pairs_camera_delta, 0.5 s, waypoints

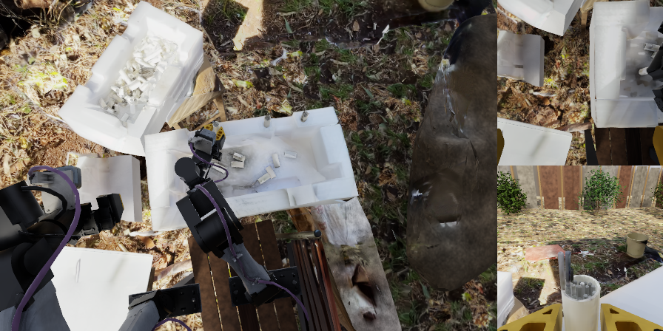R -101 -116 873, 39 -89 24, 92 38 -9, 20. L -335 82 586, -7 -25 97, 99 -16 3, 93. Camera 973, 0 -23 -97

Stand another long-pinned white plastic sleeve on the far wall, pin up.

R: position x=-4 y=+0 z=+1 rotation rx=-0.3 ry=-0.4 rz=-1.5 grip=-20 | L: position x=+0 y=+0 z=+0
